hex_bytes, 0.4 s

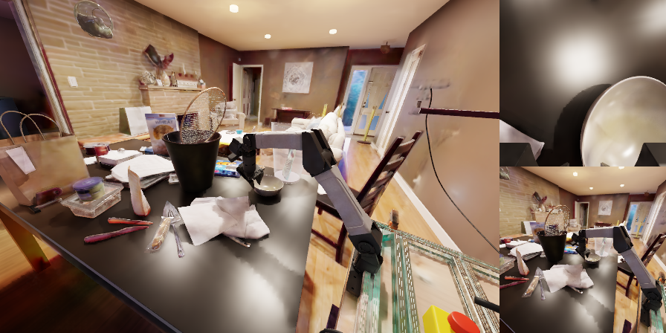R 48 407 708, 7 88 47, 75 -35 56, 33. Camera 486, 2 40 91, 100 -4 0

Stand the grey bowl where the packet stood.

7B980FA077EE7B87FA985
